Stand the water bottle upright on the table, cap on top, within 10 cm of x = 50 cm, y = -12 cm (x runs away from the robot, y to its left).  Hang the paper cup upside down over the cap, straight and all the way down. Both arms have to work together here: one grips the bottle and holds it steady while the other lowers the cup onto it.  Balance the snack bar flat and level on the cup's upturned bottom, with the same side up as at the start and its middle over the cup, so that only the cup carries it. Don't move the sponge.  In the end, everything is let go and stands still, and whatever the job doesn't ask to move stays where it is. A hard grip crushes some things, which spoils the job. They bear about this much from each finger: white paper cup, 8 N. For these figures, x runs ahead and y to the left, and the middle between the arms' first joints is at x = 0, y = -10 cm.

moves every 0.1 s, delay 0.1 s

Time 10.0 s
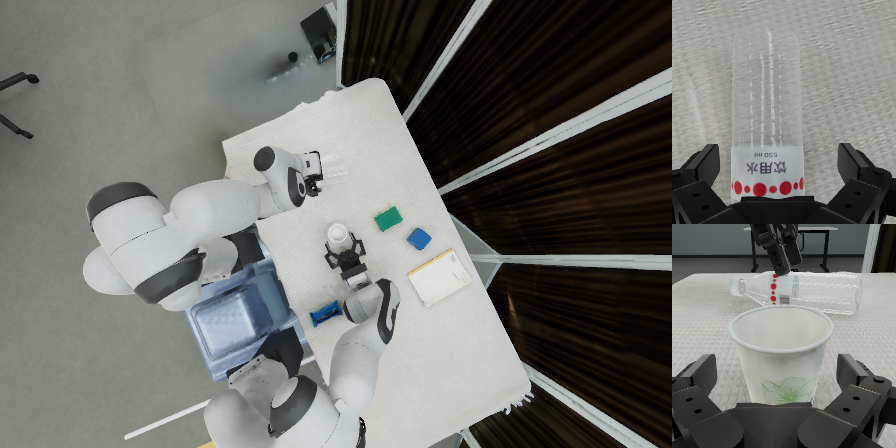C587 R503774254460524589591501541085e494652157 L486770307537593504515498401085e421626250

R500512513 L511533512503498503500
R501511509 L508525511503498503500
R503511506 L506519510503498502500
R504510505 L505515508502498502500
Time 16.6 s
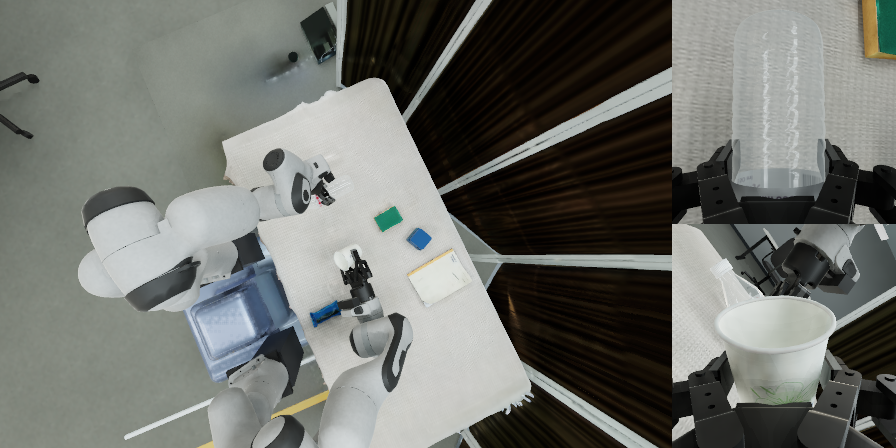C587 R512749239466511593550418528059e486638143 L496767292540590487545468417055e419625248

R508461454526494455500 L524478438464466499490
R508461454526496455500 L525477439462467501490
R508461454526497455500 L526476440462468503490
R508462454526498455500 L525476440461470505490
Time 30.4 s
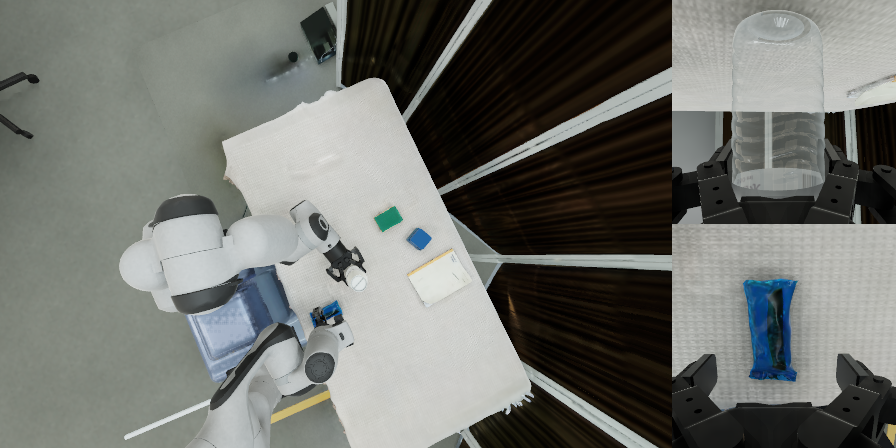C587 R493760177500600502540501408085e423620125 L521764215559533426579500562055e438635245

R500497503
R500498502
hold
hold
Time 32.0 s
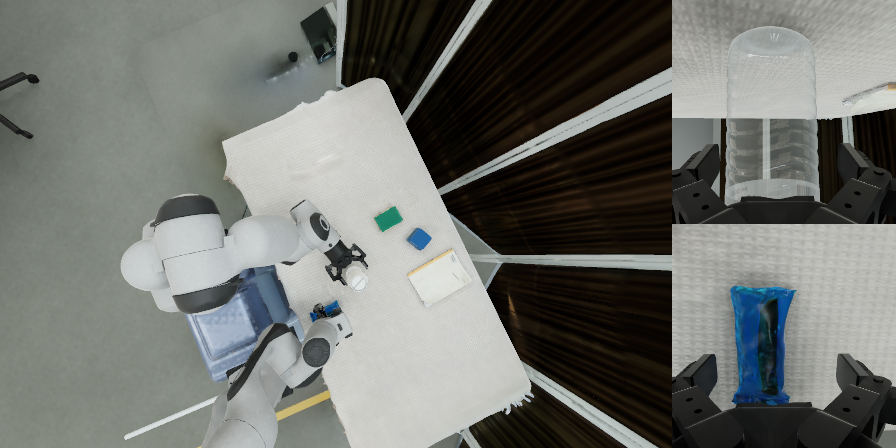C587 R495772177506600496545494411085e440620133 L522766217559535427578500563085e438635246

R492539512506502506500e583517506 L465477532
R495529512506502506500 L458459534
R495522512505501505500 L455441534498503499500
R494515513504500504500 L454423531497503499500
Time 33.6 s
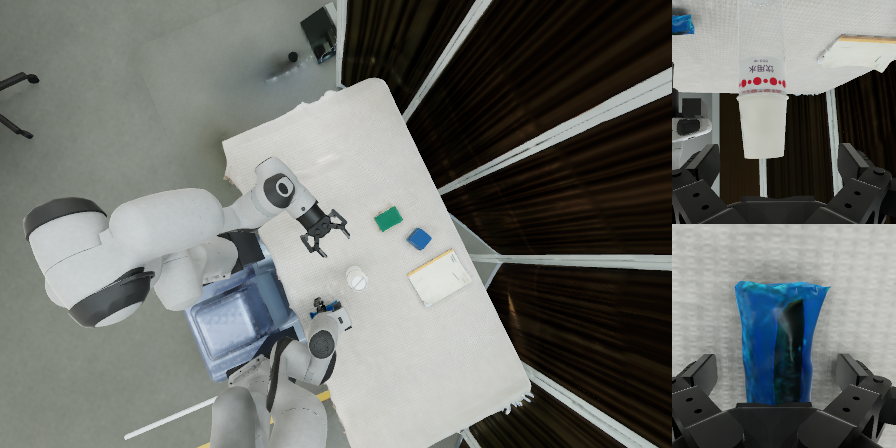C587 R492785180500600500544500410085e467625136 L504732243560535428577498564085e401620243

R500498499 L488491494
R500498499 L493492497
R500498499 L497495499
R500498499
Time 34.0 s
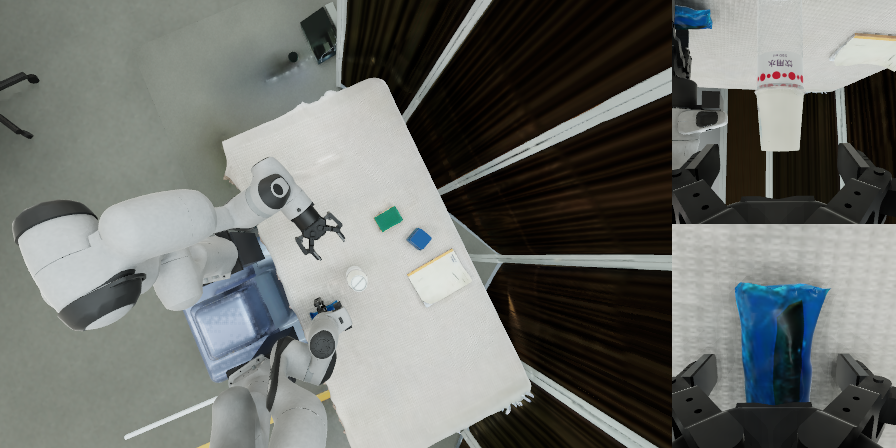C587 R493785180499600500544500410085e467625136 L500730241558534426578500562085e398619242

R500498499 L501501501
R500498499 L502503501
R500498499 L502504501
R500498499 L502504501
R500498499 L502504501
R500498499 L502504501
R500498499 L502504501
R499498498 L502503501
R499499498 L502503501
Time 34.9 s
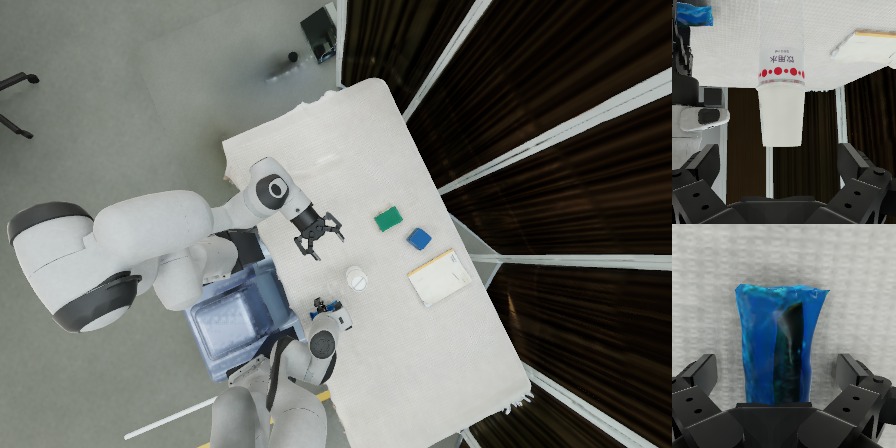C587 R493785180500600500544500410085e467625136 L500729241558534426578500562085e397619241

R499499498 L502503501
R499500498 L502503501
R499500498 L502502501
R499500498 L503501502
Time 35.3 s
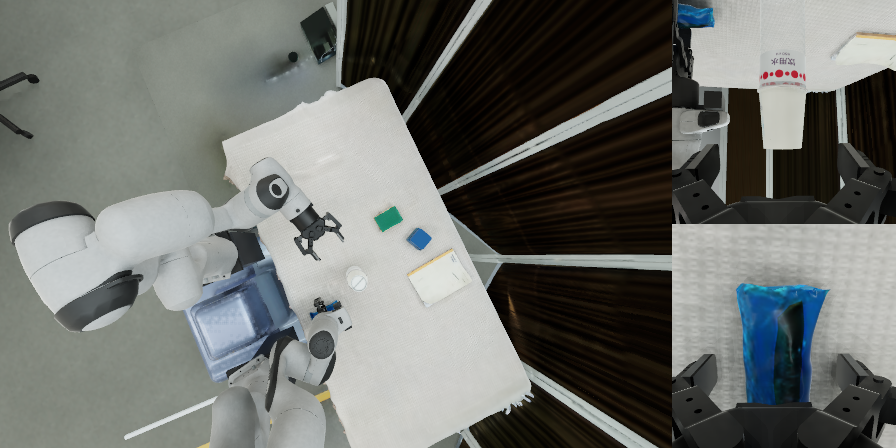C587 R493785180500600500545500411085e466625136 L500730241558534426578501562085e397619242

L503499502
L503499502
L502499501
hold
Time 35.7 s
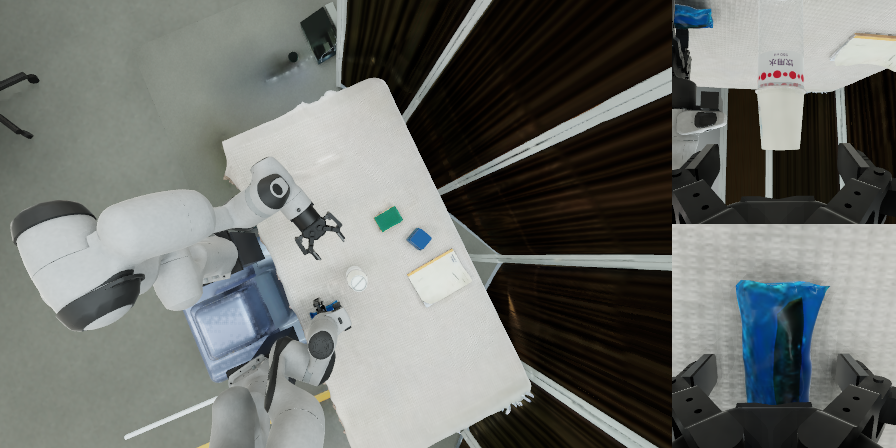C587 R492785180500600500545500411085e466625136 L500730242558535426578501562085e398619242

hold
hold
hold
R501500500500500500460
R501500500500500500460
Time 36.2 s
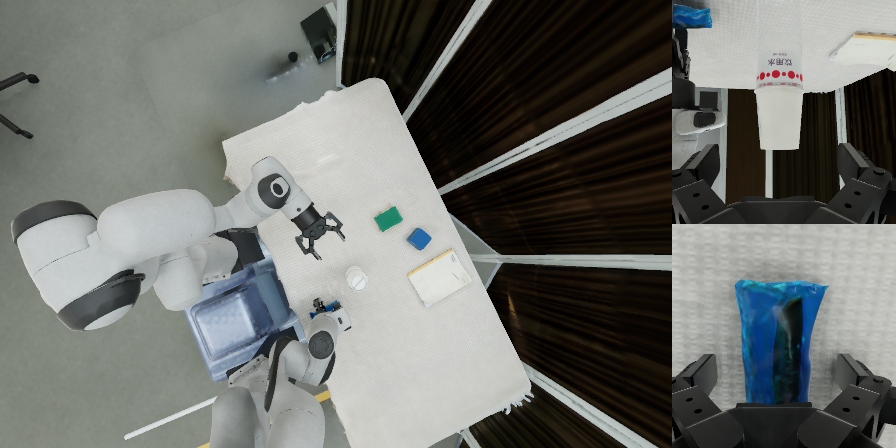C587 R492785180500600500545500410084e466625136 L500730242558535426578500562085e398619242

R501500500500501500460
R501500500500500500470
R501500500500500500485
R501501500500500500492
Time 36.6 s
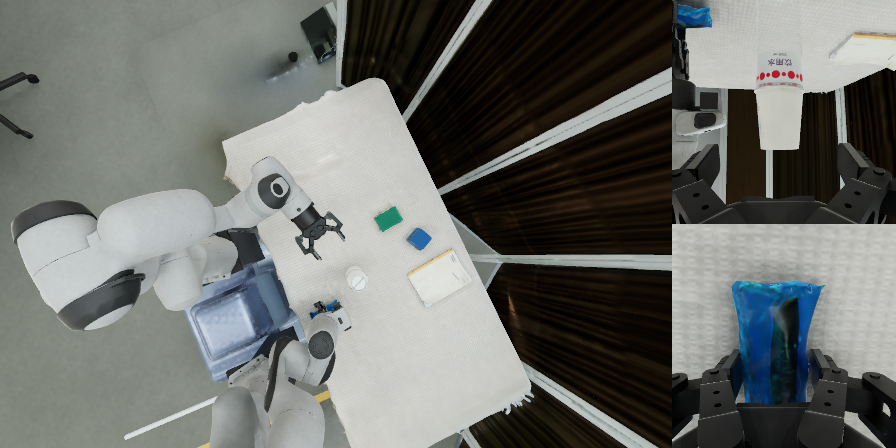C587 R492784180500600500545500410046e466625135 L500730242558535426578500562085e398619242

R500501500500500500492
R500501500500500500492
hold
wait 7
R499501502
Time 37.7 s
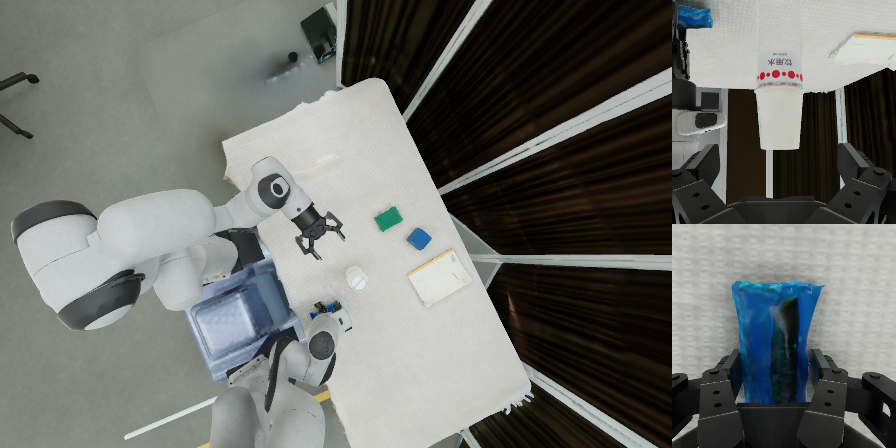C587 R493784179500600500544500410046e466625135 L500730242558535426579500562085e398619242

R499501502
R499493502
R499485502
R500465501
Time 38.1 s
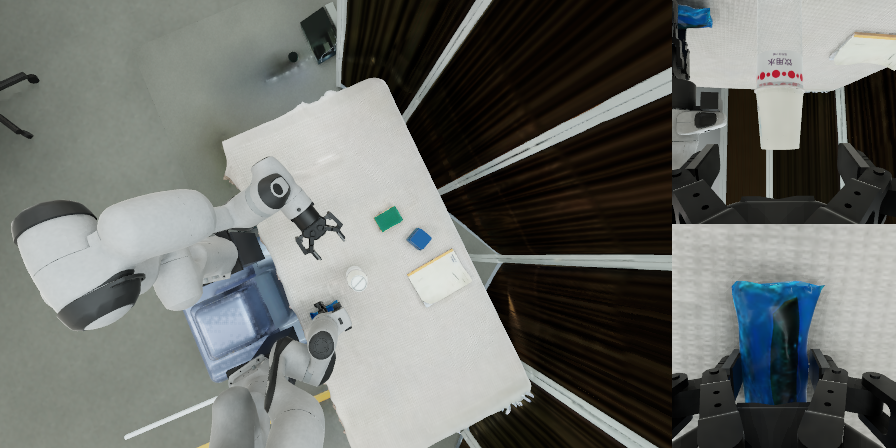C587 R492784180500600500544500410046e464624135 L500730242558534426579500562085e398619242

R501447496
R503428491499499497490e356486482
R502411489499499496490e337495469
R501397495501499495490e334506458
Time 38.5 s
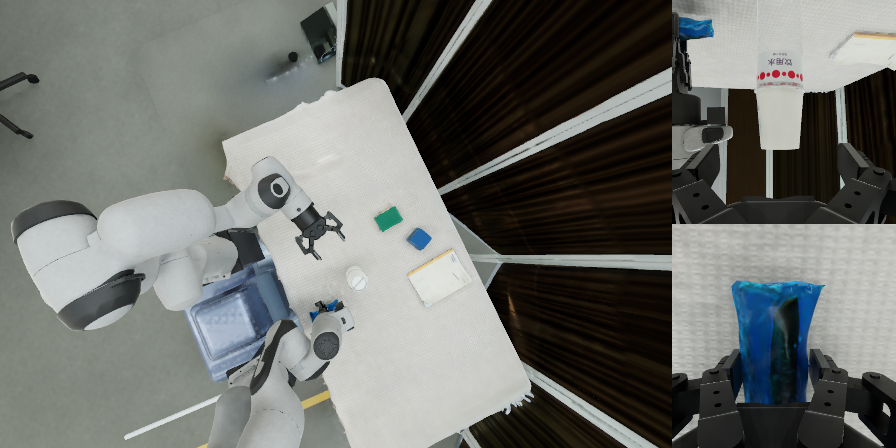C587 R493776181496600499543501410046e449622134 L500730242558534426579500562085e398619242

R501389503502498494490e348518453
R506391510503498494490
R509401514504499496490
R512412520504499499490
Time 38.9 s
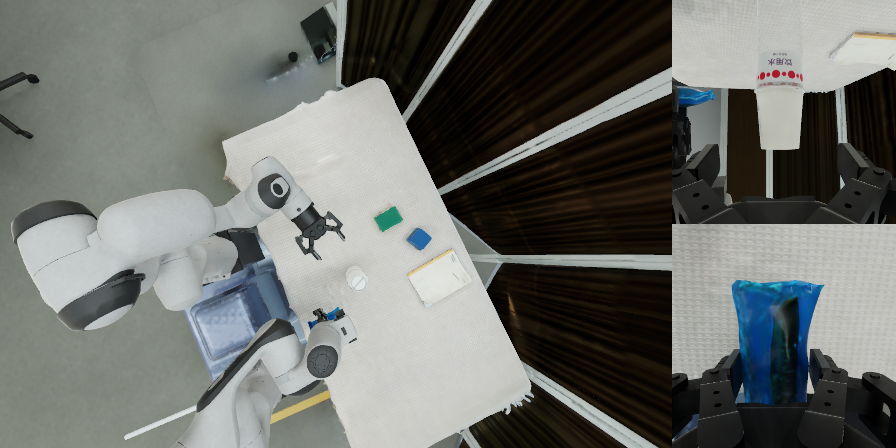C587 R494746181500600497544497410046e413623124 L500730242558534426579500562085e398619242

R516419524503499501490
R522430529
R527438531
R533459538
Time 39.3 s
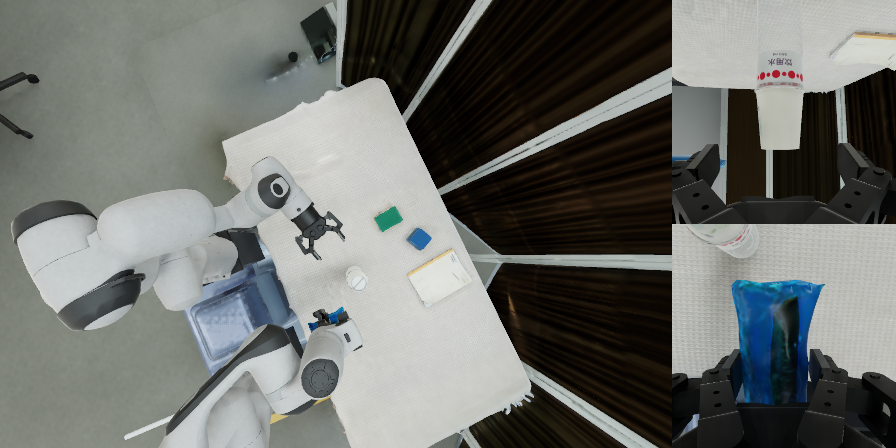C587 R497723187502600501544499410046e402627119 L500730242558534426579500562085e398619242

R537479546499500503490
R541501555499500504490
R543516562499500506490
R542525562500500506490e597481530
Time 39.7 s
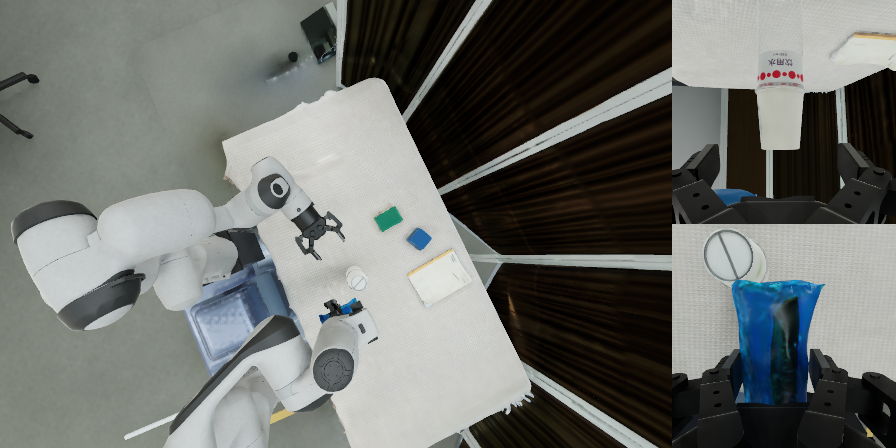C587 R507711198505600500544497410046e412624125 L500730242558534426579500562085e398619242

R540528560501500505490
R531528548502500505490
R523527538502499504490
R514521526502499503490
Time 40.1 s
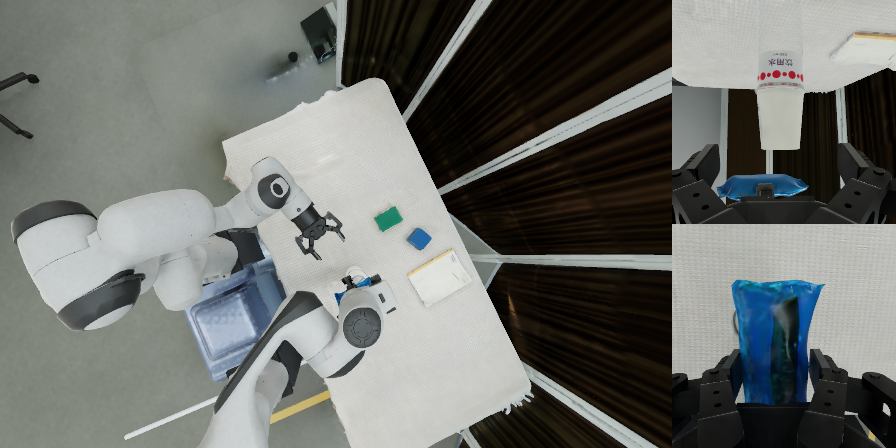C587 R517718211502600498544497410046e433620131 L500730242558534426579500562085e398619242

R508515517
R504508512
R502504510
R502502509
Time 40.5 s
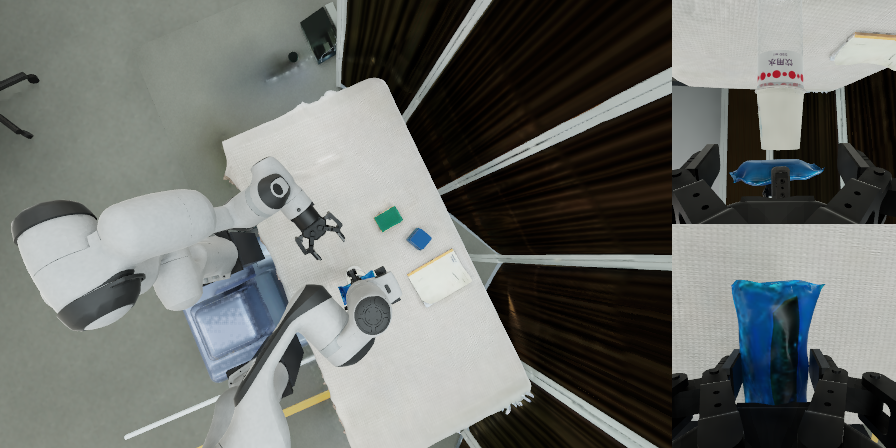C587 R519722215500600498545499411046e442620133 L500730242558534426579500562085e398619242

R503502509
R503502508
R503502508
R503502507
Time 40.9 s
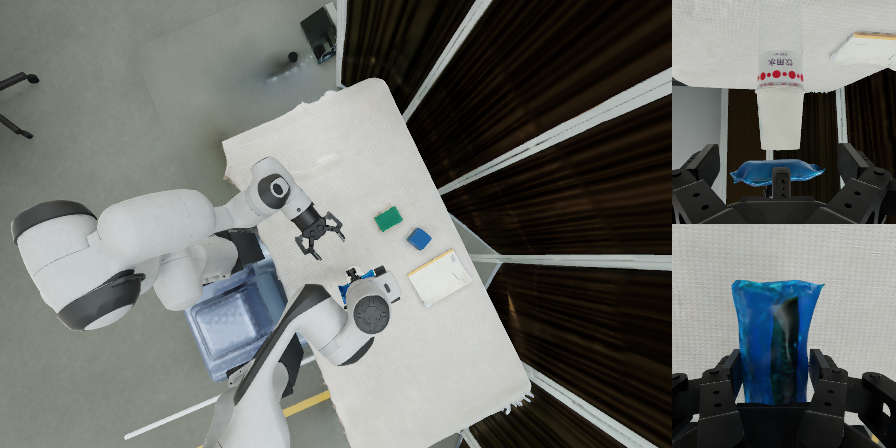C587 R519722215501600499545499411046e442620133 L500730242558534426579500562085e398619242

R502502505
R501502504
R501502502
hold
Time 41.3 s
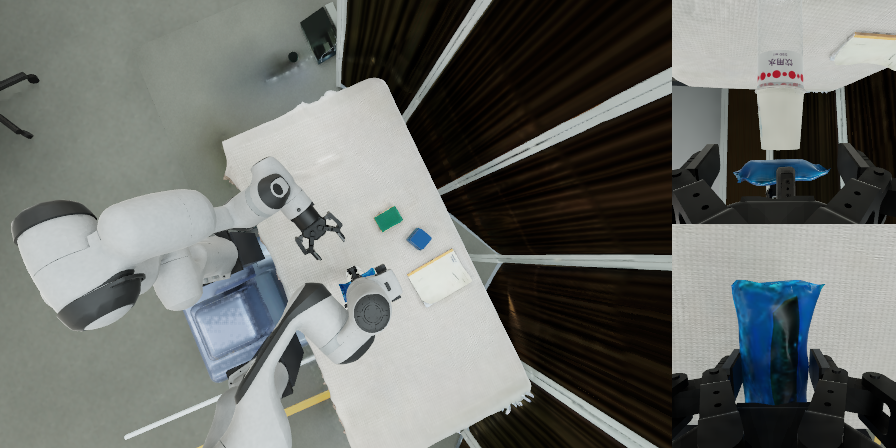C587 R520722217501600500545499411046e442620134 L500730242558534426579500562085e398619242

hold
hold
hold
hold
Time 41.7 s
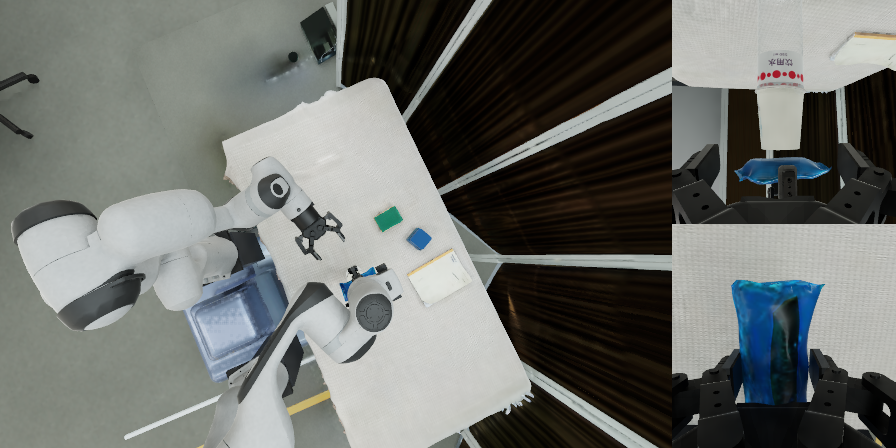C587 R520723217500600500545500411046e444620134 L500730242558534426579500562085e398619242

R499500500
R499502500
R499504500
R500507500
R500510500
R500513500
R500513499
R500513498
R499510497
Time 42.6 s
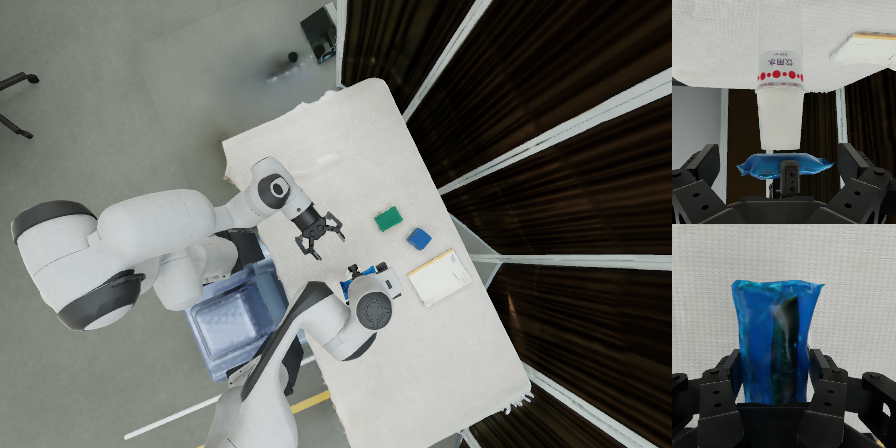C587 R520725218500600500545501411046e445620134 L500730242558534426579500562085e398619242

R499508497
R499506497
R499505496
R499504496
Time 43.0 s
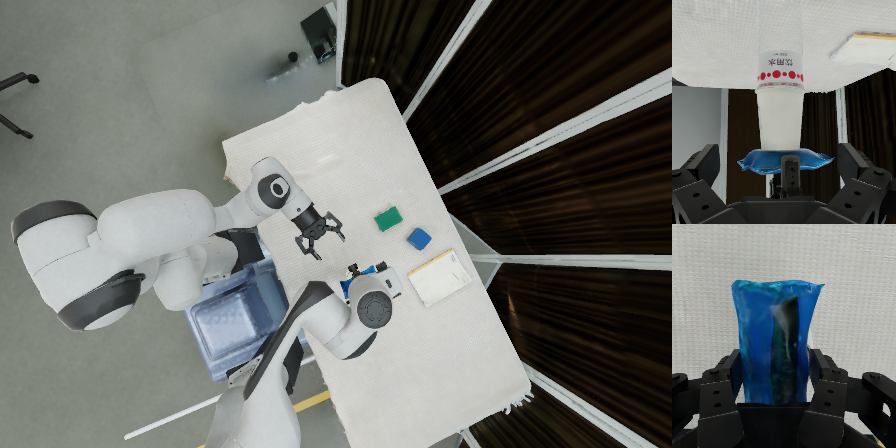C587 R520726218499600501545501411046e446620134 L500730242558534426579500562085e398619242

R499504496
R499504497
R499502497
R499502498
R499502498
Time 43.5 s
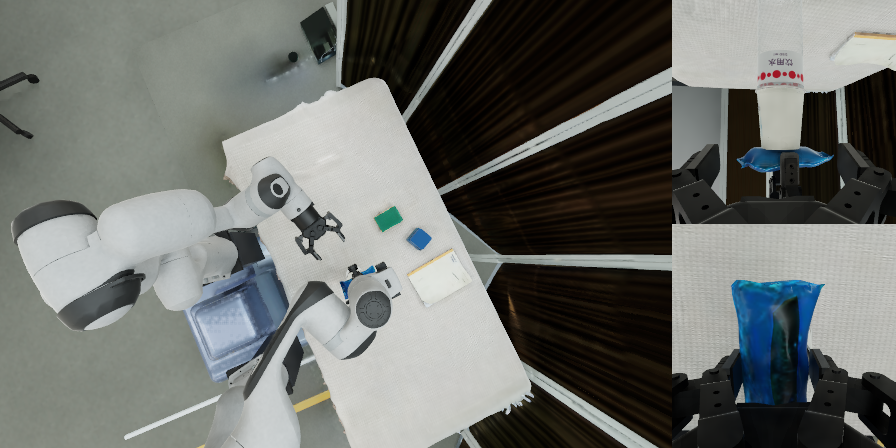C587 R520727218500600500545500411046e446620134 L500730242558534426579500562085e398619242

R499501498
R499501498
R499501498
R499501498
R499501498
R499501498500500500539
R499501498500500500539
R499501498500500500539
R500498499500500500528
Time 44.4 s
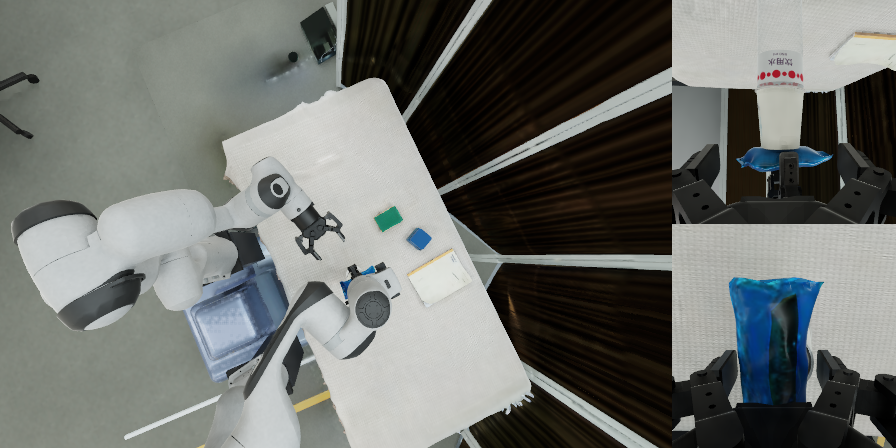C587 R520728217500600500545500411063e446620134 L500730242558534426578500562085e398619242

R501495502501500499516
R502493502
R502494502
R501494501
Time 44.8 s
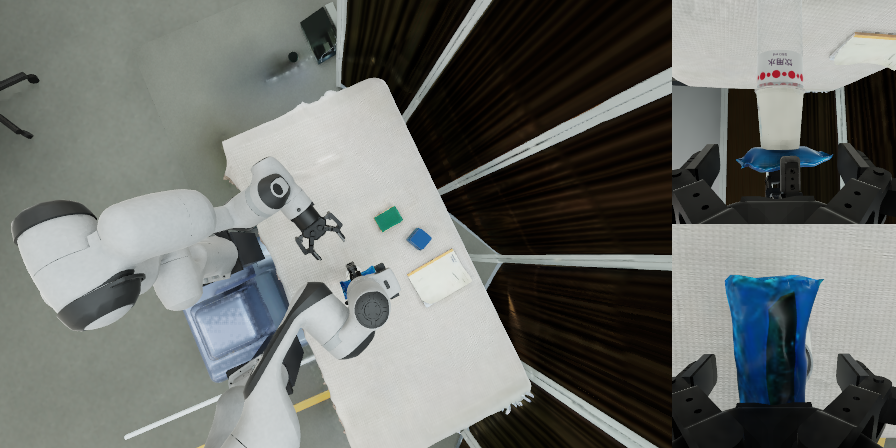C587 R520729217500600500545500411085e446620134 L500730242558534426578500562085e398619242

R500496501
R500497501
hold
hold
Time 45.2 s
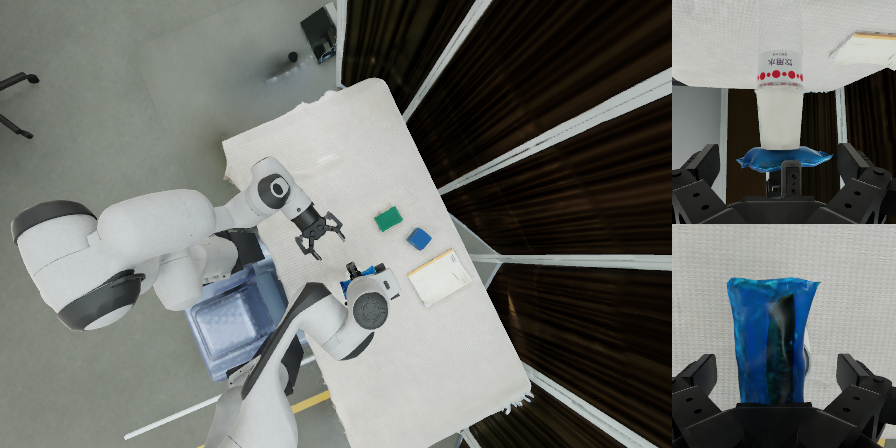C587 R520727217502600500545499411085e445620134 L500730242558534426578500562085e398619242

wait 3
R499498501
R499495501
R498486500
R497478499
R493466493
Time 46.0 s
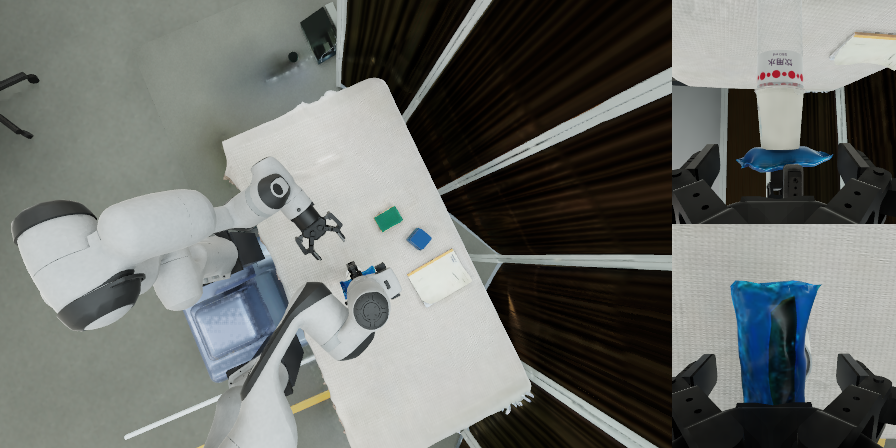C587 R521726217502600500545500411085e444620134 L500730242558534426578500562085e398619242

R490456488
R486455482
R483456479
R483467481
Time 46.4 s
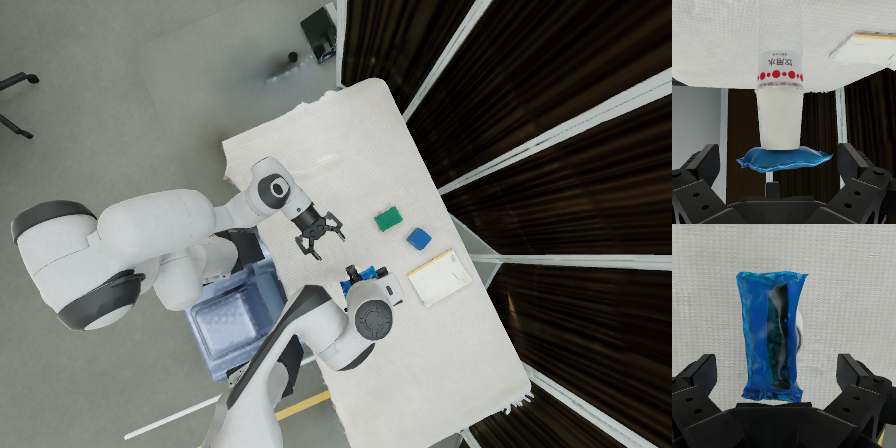C587 R519715215500600500544500410085e437620133 L500730242558534426578500562085e398619242

R484477484
R488490489
R492499492
R494505494
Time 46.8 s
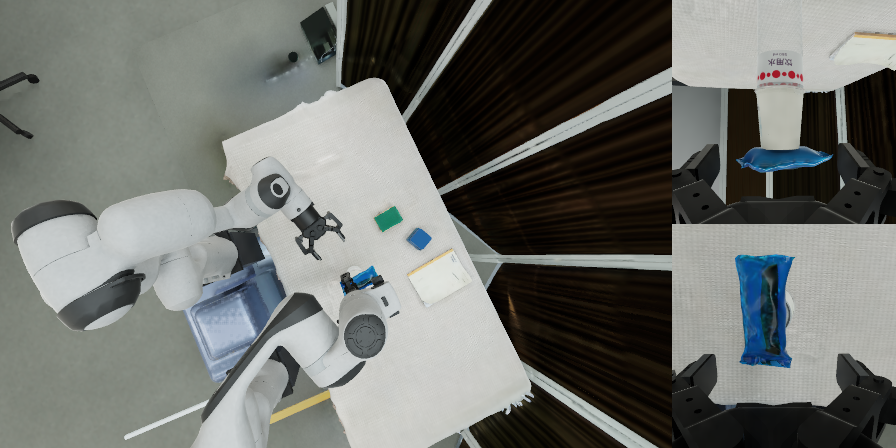C587 R516706212502600500544499410085e429620131 L500730242558534426578500562085e398619242

R495506495
R495505496
R496504497
R497503497
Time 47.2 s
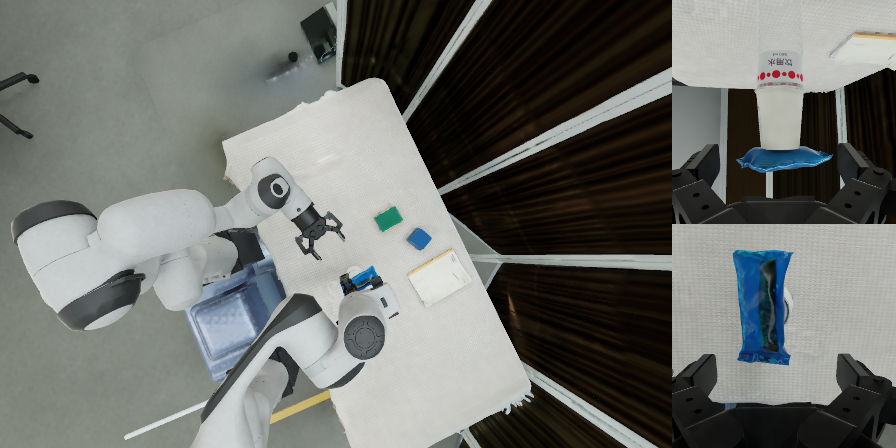C587 R515707211501600500544499410085e428620131 L500730242558534426578500562085e398619242

R498501498
hold
hold
hold
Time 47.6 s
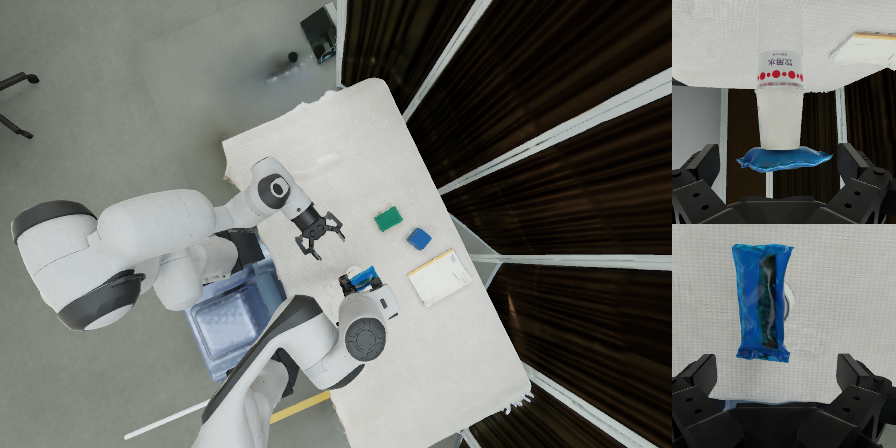C587 R515707210500600500545500411085e428620130 L500730242558534426578500562085e398619242

hold
hold
hold
hold
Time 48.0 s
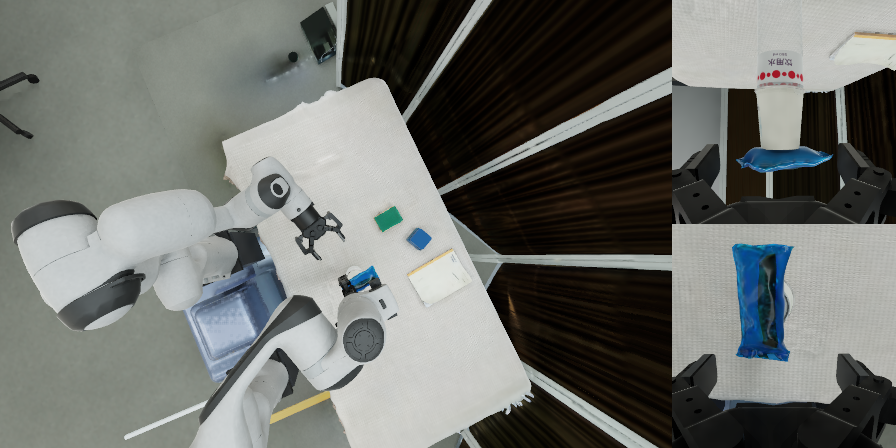C587 R514707210501600500545500411085e427620130 L500730242558534426578500562085e398619242

hold
hold
hold
hold
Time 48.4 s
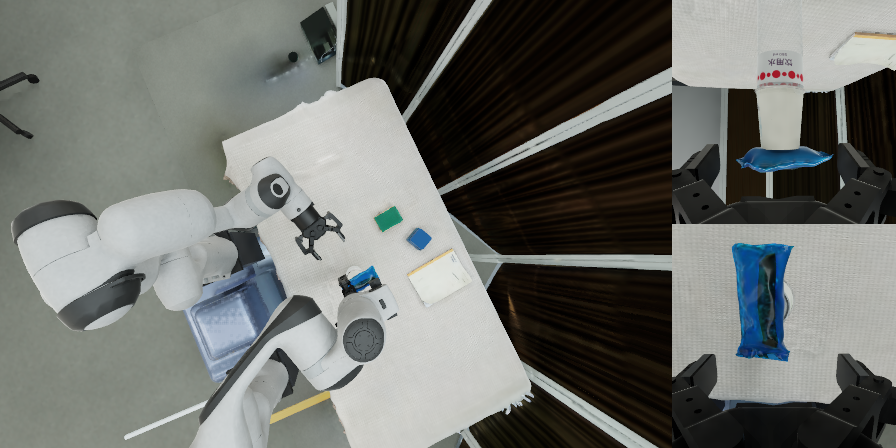C587 R514707210501600500545500411085e427620130 L500730242558534426578500562085e398619242

hold
hold
hold
hold
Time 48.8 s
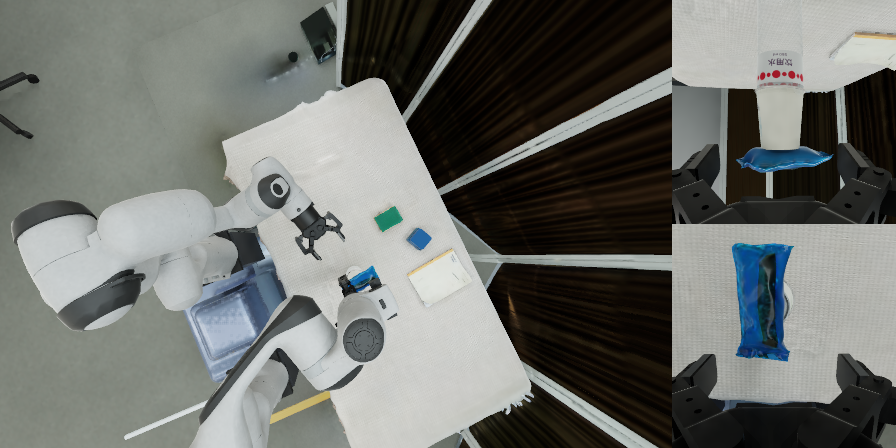C587 R514707210501600500545500411085e427620130 L500730242558534426578500562085e398619242

hold
hold
hold
hold
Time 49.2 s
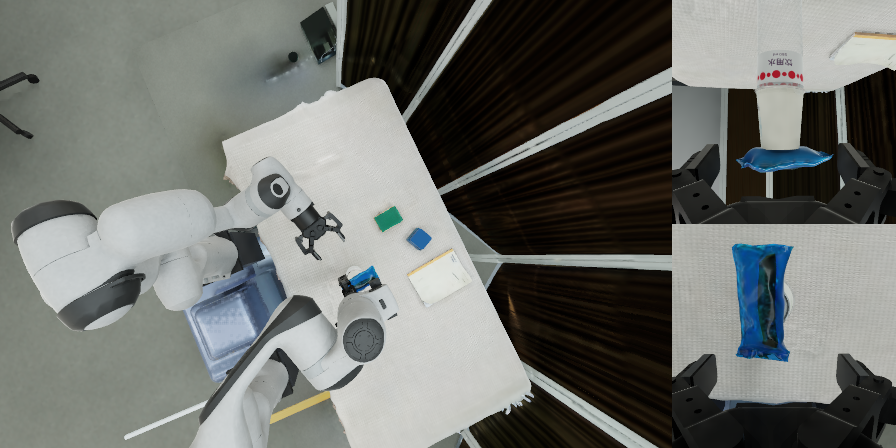C587 R514707210501600500545500411085e427620130 L500730242558534426578500562085e398619242

done
